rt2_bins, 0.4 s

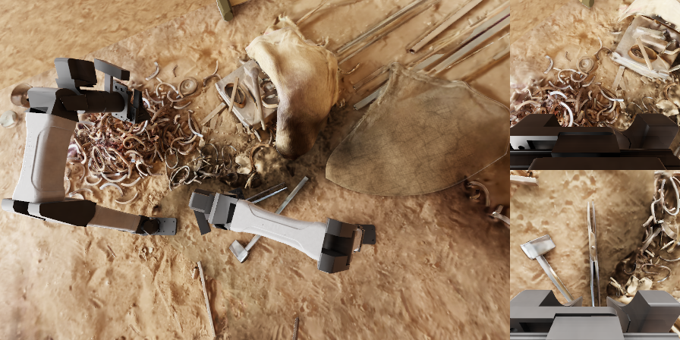R 105 -11 102, -4 16 -99, 93 37 2, 48. L 393 332 204, 44 -21 -88, -42 -91 0, 50. Camera 119 -126 794, 15 11 -98, 2 -99 -11

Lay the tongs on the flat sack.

0 127 130 116 127 129 130 90 128 128 128 128 128 128 82
